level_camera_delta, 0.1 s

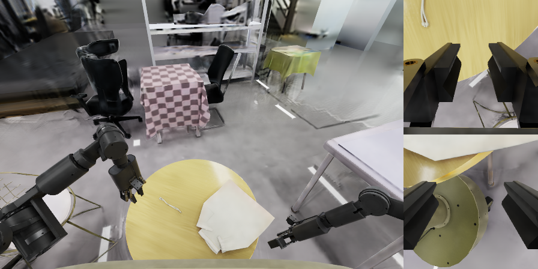R 278 725 259, -52 86 5, 75 42 51, 58. L -272 654 401, 0 100 1, -51 1 -86, 26. Base. Camera 787, 0 63 78, 100 0 0

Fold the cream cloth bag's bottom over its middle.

R526508547502501515505 L469495495500500500502 B500500499
